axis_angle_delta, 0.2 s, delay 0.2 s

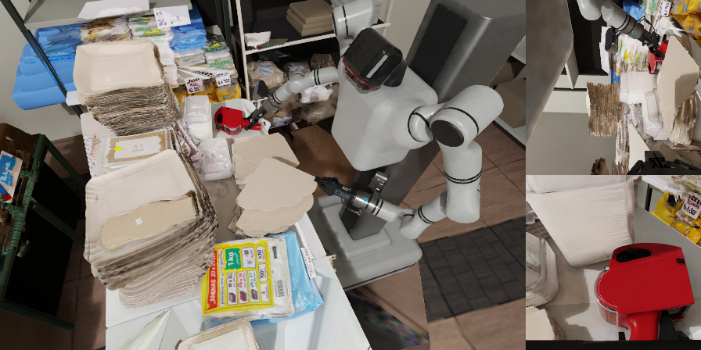R 254 -479 28, 58 -29 -76, -45 -89 -1, 65. L 145 15 160, 69 -72 5, 1 -6 -100, 2. Camera 503 510 957, -19 -57 -80, -95 31 0

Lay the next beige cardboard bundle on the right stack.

right position: 0.0 0.0 0.0; rotation: -0.83 0.45 0.33 0.1; gripper: 6.6
left position: -0.3 -7.9 -0.9; rotation: 0.02 0.14 -0.99 25.4; gripper: 0.0
